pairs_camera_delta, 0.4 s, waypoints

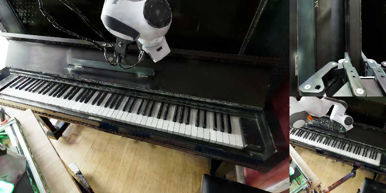R -7 -214 685, -10 -7 99, 17 -98 -5, 23. Camera 549, -5 -70 -71

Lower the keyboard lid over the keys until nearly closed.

position x=-21 y=+35 z=-66 rotation rx=+23.8 ry=+4.2 rz=-6.3 grip=-23
